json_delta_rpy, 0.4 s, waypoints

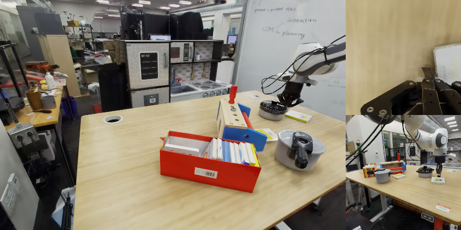R 653 -338 13, -1 -1 -100, -100 2 1, 0. Camera 249 639 392, 77 -46 -45, -51 -86 2

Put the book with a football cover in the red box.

{"arm": {"position": {"x": -38.4, "y": -6.6, "z": 2.0}, "rotation": {"roll": 0.4, "pitch": -0.1, "yaw": 1.3}}}
